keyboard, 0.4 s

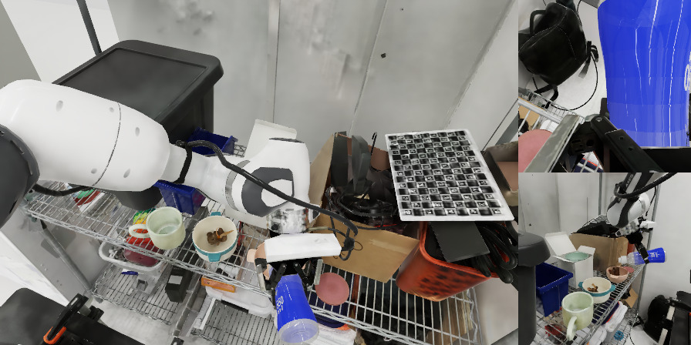R 78 670 291, 6 85 -52, -99 -1 -13, 63. Camera 800, 1 70 71, 100 -2 0

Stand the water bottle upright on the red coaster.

> x40
